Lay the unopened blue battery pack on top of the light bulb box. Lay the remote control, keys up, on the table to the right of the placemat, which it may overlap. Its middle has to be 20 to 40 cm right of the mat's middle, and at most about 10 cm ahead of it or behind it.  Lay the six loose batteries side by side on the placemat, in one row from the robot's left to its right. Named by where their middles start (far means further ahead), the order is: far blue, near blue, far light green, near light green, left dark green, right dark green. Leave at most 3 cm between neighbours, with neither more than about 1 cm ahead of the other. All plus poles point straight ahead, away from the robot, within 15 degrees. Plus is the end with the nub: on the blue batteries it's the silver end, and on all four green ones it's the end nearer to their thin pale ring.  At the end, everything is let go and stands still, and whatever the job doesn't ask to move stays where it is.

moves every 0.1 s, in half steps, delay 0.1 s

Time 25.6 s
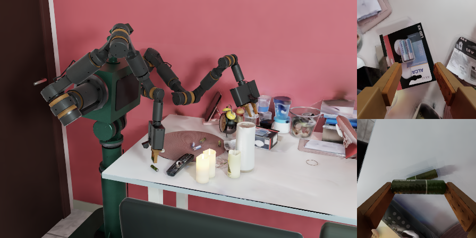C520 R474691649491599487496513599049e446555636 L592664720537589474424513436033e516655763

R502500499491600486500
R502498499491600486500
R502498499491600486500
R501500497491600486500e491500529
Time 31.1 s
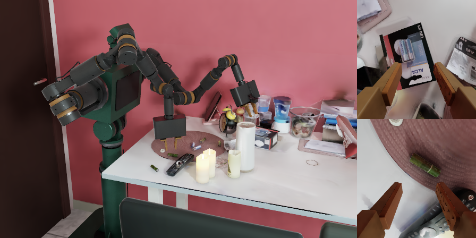C520 R492690676504599510598494520034e452560633 L592664720537589474424513436033e516655763

hold
R493502479496494499500e497496492
R474508433489478500500e489490470
R449510393487460500500e478484444
R433510382488454502500e472480432
R431508401491458505500e472484438
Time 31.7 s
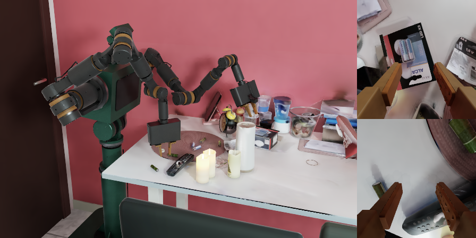C520 R482692657502600502589498546034e449558625 L592664720537589474424513436033e516655763

R450504441495472504500e481492458
R480500479498492501500e491496482
R497500497
hold
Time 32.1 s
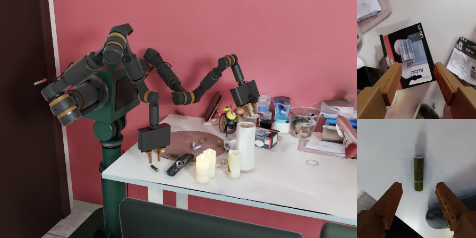C520 R475693649500600499583501557034e446557619 L592664720537589474424513436033e516655763

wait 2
R500510500
R499518498
R499522498
R500522500
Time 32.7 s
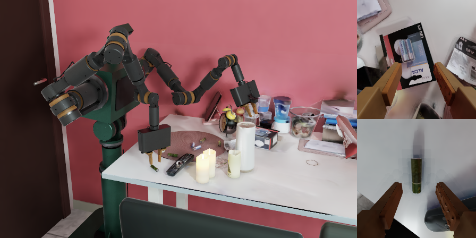C520 R476695649500600500582500557034e448558620 L592664720537589474424513436033e516655763

R499522498
R499522498
R500518500
R500514500
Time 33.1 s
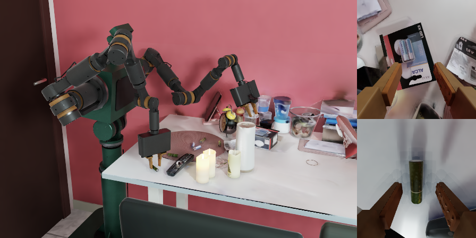C520 R476700649500600500582500557034e450560623 L592664720537589474424513436033e516655763

R499510498
R499506498
R500502500501500502474
R500500500501500502474
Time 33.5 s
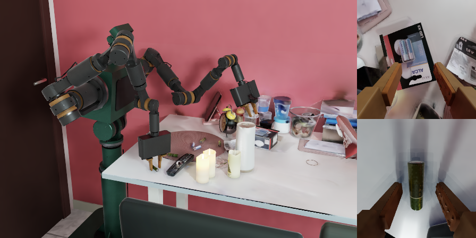C520 R476701649500600500583500556024e451561624 L592664720537589474424513436033e516655763

R500502500500500500484
R500500500499500498495
R500500500500500500495
R500500500500500500495
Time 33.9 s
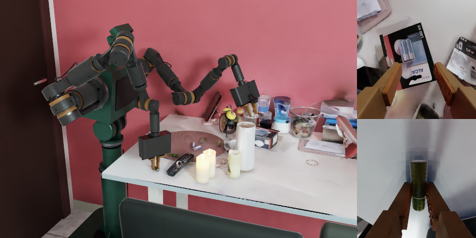C520 R476701649500600500583500556013e451561623 L592664720537589474424513436033e516655763

R500482500
R500464500
R510454518500484500490
R518448534500468500490
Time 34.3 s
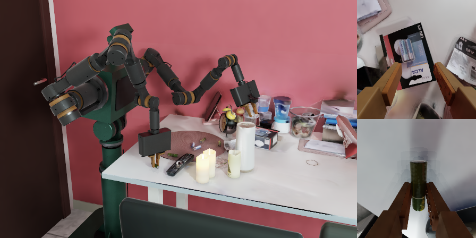C520 R476695650499600499579501561013e449559620 L592664720537589474424513436033e516655763

R512468523502480499490
R503494508
hold
hold
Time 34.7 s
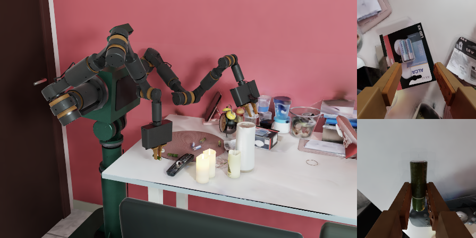C520 R478691654500600500574500568013e448559618 L592664720537589474424513436033e516655763

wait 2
R513502512500494500490e511508507
R540506547497474499490e537530521
R567510593496456499490e564556537
R573512629498448501490e577578549
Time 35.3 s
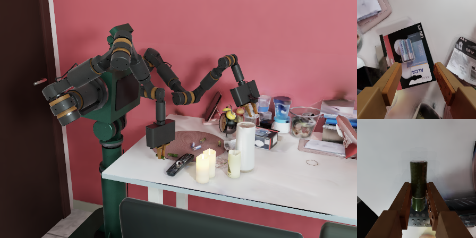C520 R486692663500600497560502580013e455565622 L592664720537589474424513436033e516655763

R565510642504452501490e571584551
R545504626507462502490e554574545
R522502581504478501490e532548531
R508502533502492499490e511518513
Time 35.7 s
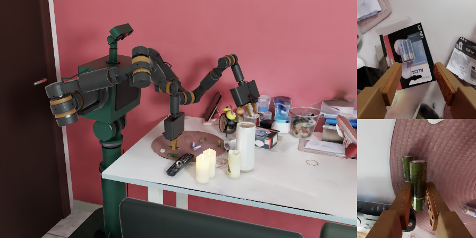C520 R497693688501600500534500594013e466578630 L592664720537589474424513436033e516655763

R501500508
hold
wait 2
R501512497
R503522497
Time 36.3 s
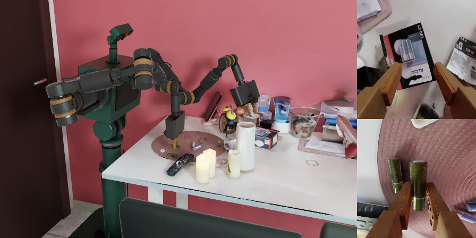C520 R497694688501600500533500594013e467580631 L592664720537589474424513436033e516655763

R503526497499502503490
R501526497
R500520500
R500514500
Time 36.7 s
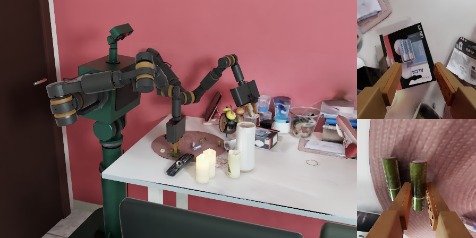C520 R497699688500600499534501594013e469583632 L592664720537589474424513436033e516655763

R500510500
R500508500
R500504500500500500514
R500500500500500500508
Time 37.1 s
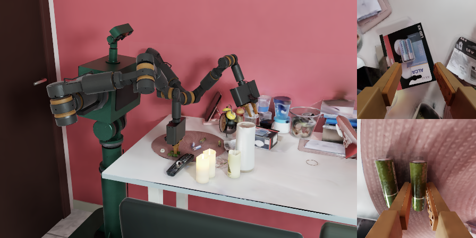C520 R498700688500600499534501594017e469584632 L592664720537589474424513436033e516655763

hold
hold
hold
hold
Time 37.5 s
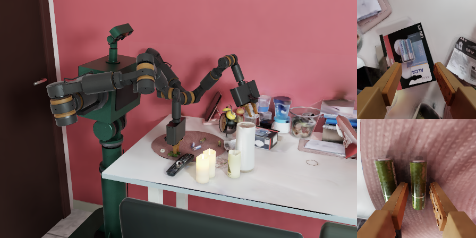C520 R498700688500600499534501594021e469583631 L592664720537589474424513436033e516655763

hold
R500482500
R500464500
R481446481504500492539
R463436462507500485539
R460432453507500483530
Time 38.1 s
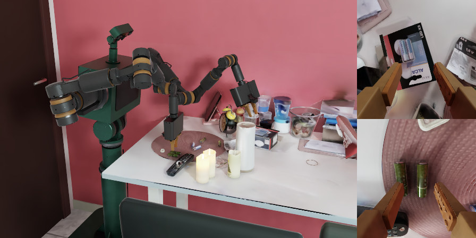C520 R493690684505600502534496594042e462574626 L592664720537589474424513436033e516655763

R459432451507500485518
R459432451507500485507
R460432453507500483500
R458432453507500483500
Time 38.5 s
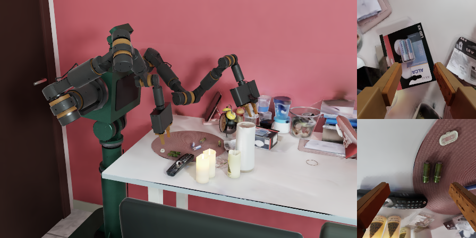C520 R483674673519598509532485594060e442555613 L592664720537589474424513436033e516655763

R458432453507500485500
R458432453509500484500
R459432455509502482500
R459432455507502483500
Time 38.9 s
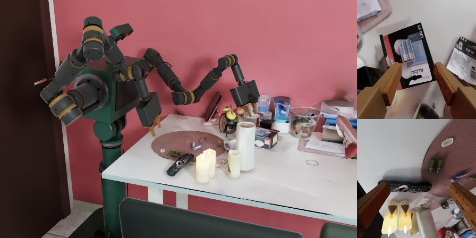C520 R475661665529595514530477593060e423547602 L592664720537589474424513436033e516655763

R461430455507500483500
R478460474505500490500
R496490495
hold
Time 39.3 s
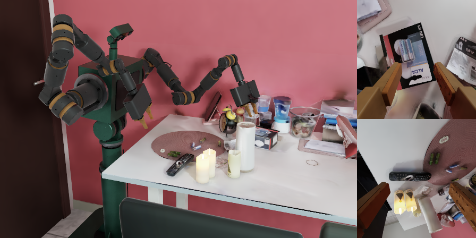C520 R469652659537591517528471592060e406545593 L592664720537589474424513436033e516655763

hold
L497500499500504500500e503500503
L487498492502512499500e508504510
L474500486504520499500e512510517
L457506479508530499500e515516524
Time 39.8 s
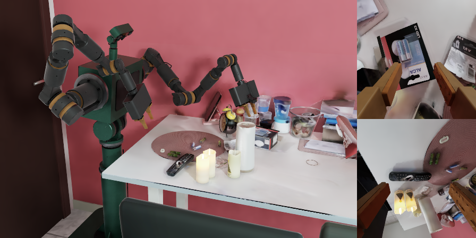C520 R469652659537591517528471592060e406545593 L588664718535589472419514443033e517656765

L441514476513538500500e517520530
L424524478515546499500e518524534
L407538484518554502500e518528538
L394552495525558504500e518526540
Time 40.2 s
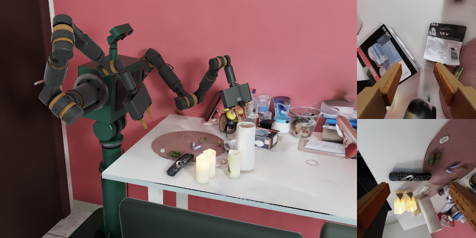C520 R469652659537591517528471592060e406545593 L571668713524593472405517476033e521660772

L386562508527558505500e517526541
L385570522531558508500e514526540
L387572536531556510500e511524536
L399566544529550511500e508522533
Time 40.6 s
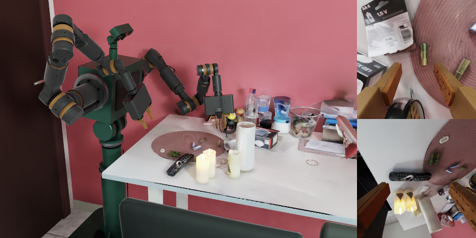C520 R469652659537591517528471592060e406545593 L546683717508599486403511523033e524665780

L417558546527542510500e506518528
L437542539520532508500e503514520
L464524525510520505500e502508512
L487510511504508501500e502504506
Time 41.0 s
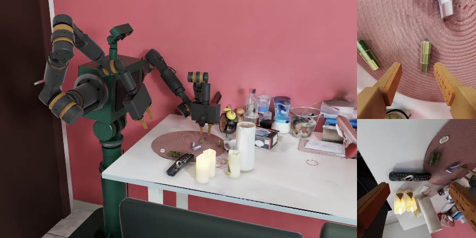C520 R469652659537591517528471592060e406545593 L532692725501600499411501546033e525668784

L497502503
hold
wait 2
L496510501
L495520504
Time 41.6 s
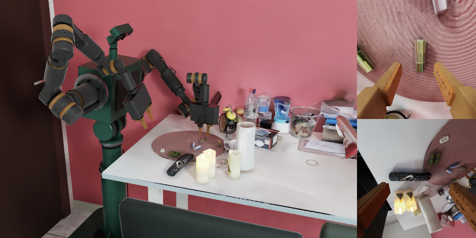C520 R469652659537591517528471592060e406545593 L532693725501600501412500547033e525670785

L493524505501498502500
L495524504
L497522503
L499522503e482524498
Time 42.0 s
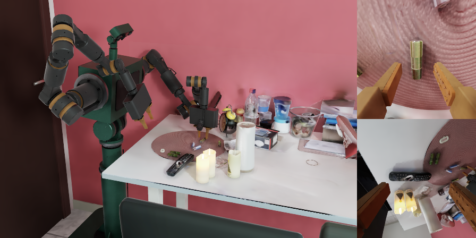C520 R469652659537591517528471592060e406545593 L531698726500600501411500546033e523673786

L498518501e481524494
L495516498
L498510501
L499506503
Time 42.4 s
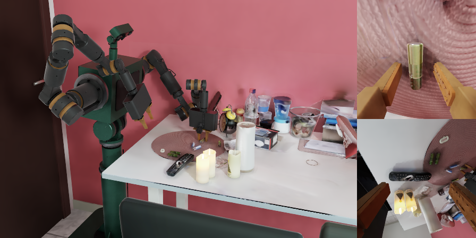C520 R469652659537591517528471592060e406545593 L531701726500600501411500546033e521676786

L500504500500500500475
L500502500500500500475e492506494
L498500501501500502484e492506494
L497500499501500502494
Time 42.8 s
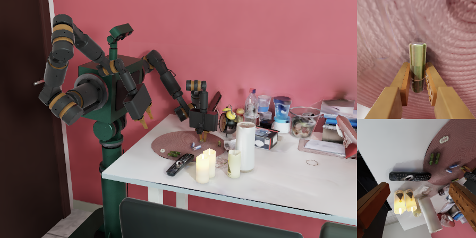C520 R469652659537591517528471592060e406545593 L531701726500600501411500546013e521676786

L500500500500502500495
L498500501500502500495
L500482500
L500464500
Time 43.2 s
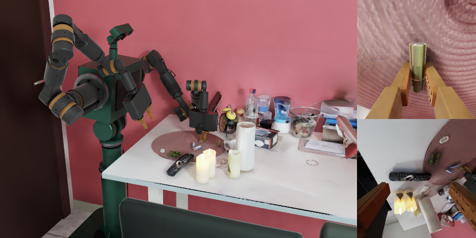C520 R469652659537591517528471592060e406545593 L530701726499600501412499547013e521675785

L489454487500516500490
L477450476500532500490
L475448473497536499490
L475448473497536499490
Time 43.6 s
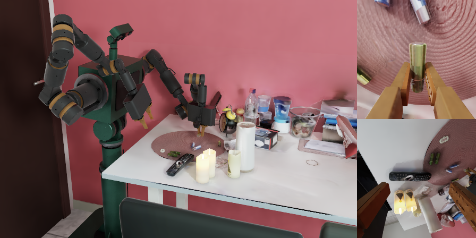C520 R469652659537591517528471592060e406545593 L527690722499600500422499562013e522670780

L486470484500566500490e507472483
L498492494500596500490e517478505
L502500499500602500490
L503500503501602497490
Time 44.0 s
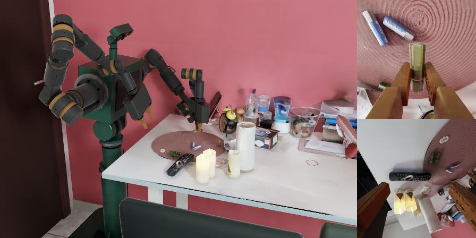C520 R469652659537591517528471592060e406545593 L524686720499600501487499599013e525664779

L503498503501554497490
L503498501500508500490e494506496
Le491510493
hold
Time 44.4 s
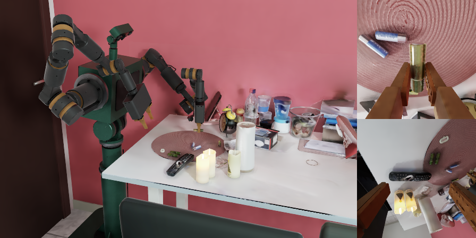C520 R469652659537591517528471592060e406545593 L525686720500600501501499600013e527662780

hold
hold
L488508485500506500490e485510482
L455528444500520500490e448528444
L414542405501534502490e407540406
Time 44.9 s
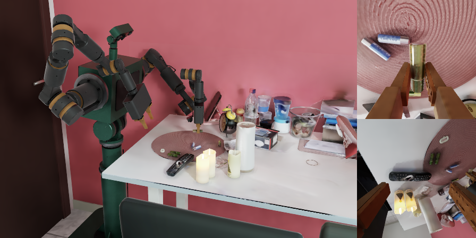C520 R469652659537591517528471592060e406545593 L519690712501600501511499599013e517665771

L388536393501540502490e382538393
L393520406498536501490e387524408
L424506440499524503490e422510443
L467500478499508503490e469502477
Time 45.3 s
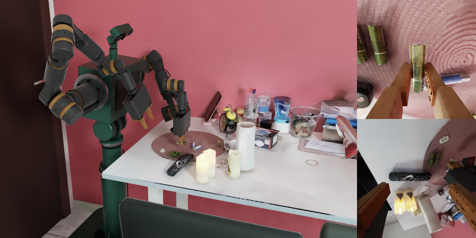C520 R469652659537591517528471592060e406545593 L501694696500600501533499595013e503670758

L492498494
hold
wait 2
L499512498
L498522494
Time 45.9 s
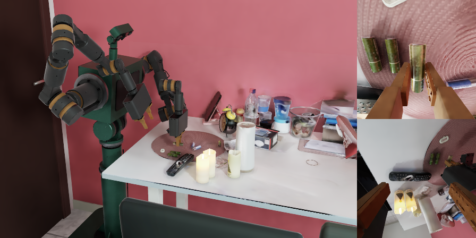C520 R469652659537591517528471592060e406545593 L500695695500600500533500594013e499671756

L498526494
L497526497e476518498
L498520501e473520495
L496516499
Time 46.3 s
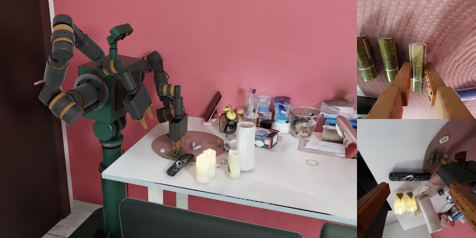C520 R469652659537591517528471592060e406545593 L500699694501600500533500594013e497673756

L498510501
L500506500
L500504500502502499514e483506493
L500502500502502499508e483504493
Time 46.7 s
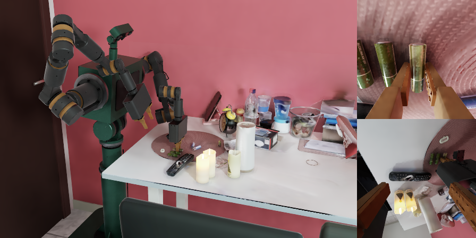C520 R469652659537591517528471592060e406545593 L500701694501600501533499594018e495675756

hold
hold
hold
hold
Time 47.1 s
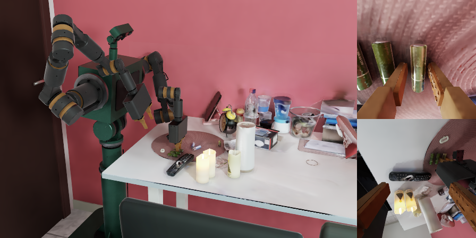C520 R469652659537591517528471592060e406545593 L500701694501600501534499594021e494675755

hold
L500482500
L500464500
L517452507500484500511
L534444511500468500511
L521468505498434501500e471492478
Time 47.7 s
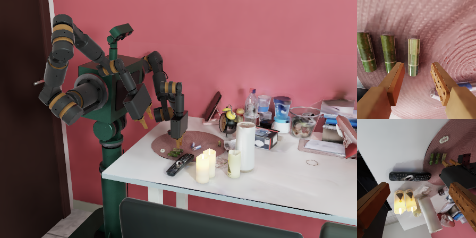C520 R469652659537591517528471592060e406545593 L504691696500600501513499599032e491672752

L504492499497402499500e447508476
L494502500501398502500
L496502499501398502500
L495502498498446501500
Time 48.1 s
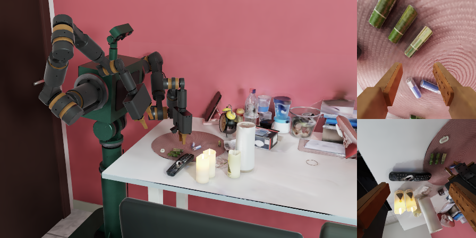C520 R469652659537591517528471592060e406545593 L505690696501600501445500583032e485671749

L495500498499494503500
hold
hold
hold
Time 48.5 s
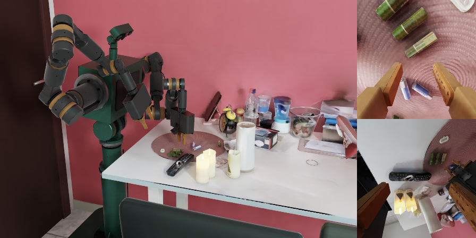C520 R469652659537591517528471592060e406545593 L504691696500600501442499581032e484671748

hold
L512504504504494499500e508498504
L547514513509476495500e531492508
L589520524514456493500e557482516
L622518540518442490500e578468521
L642506554517432488500e588456528
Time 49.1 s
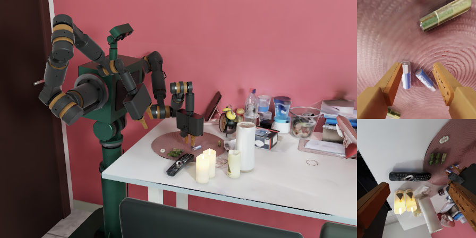C520 R469652659537591517528471592060e406545593 L521695701503599511420495560032e493667751

L645494561515428488500e589446530
L634484561511434490500e578442530
L605478552507448491500e560450525
L563482533504468494500e536468517
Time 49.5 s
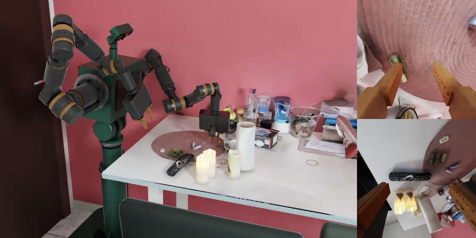C520 R469652659537591517528471592060e406545593 L548693714502598522401499514032e508659756

L524492513501488497500e513488506
L505496502
hold
hold
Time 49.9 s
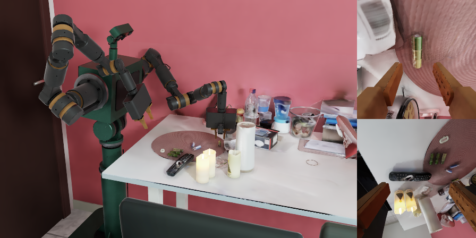C520 R469652659537591517528471592060e406545593 L551692715502598522400500509032e511656758

hold
L501510502
L499520503498498501500
L499522503
L499522504
L499522503500498500500
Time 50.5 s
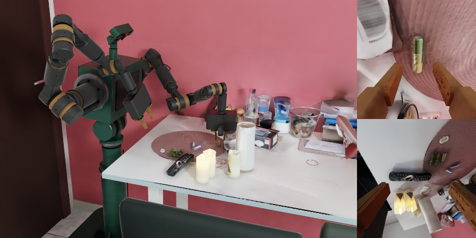C520 R469652659537591517528471592060e406545593 L551697716501598521400500508032e511658759

L500524500
L500518500
L501514502
L501510502
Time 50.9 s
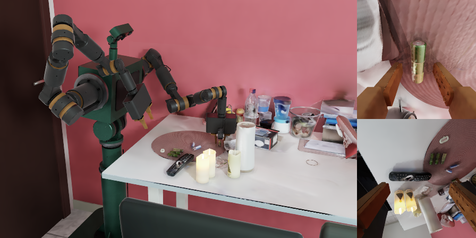C520 R469652659537591517528471592060e406545593 L551700715501598521400500508032e510660759

L500508500
L500504500500498500476
L498500501500498500476
L500500500500500500485
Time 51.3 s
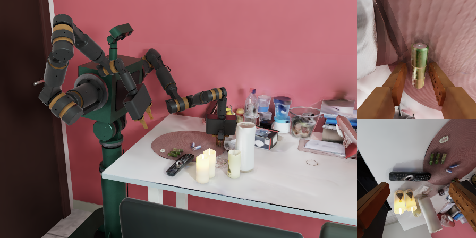C520 R469652659537591517528471592060e406545593 L552701716501598521400500507014e510661759

L500500500500500500495
L500500500500500500495
L500500500500500500495
L500482500
L500464500
